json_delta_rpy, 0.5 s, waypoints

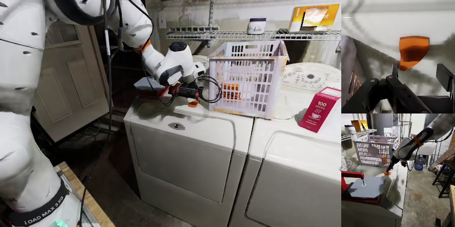R 724 13 44, 50 13 -86, -25 97 0, 59. Camera 44 -455 449, 62 58 -52, 67 -75 -4

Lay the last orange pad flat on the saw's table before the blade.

{"arm": {"position": {"x": -4.7, "y": -4.4, "z": -31.9}, "rotation": {"roll": 0.0, "pitch": -0.1, "yaw": -0.6}, "grip": 0.67}}
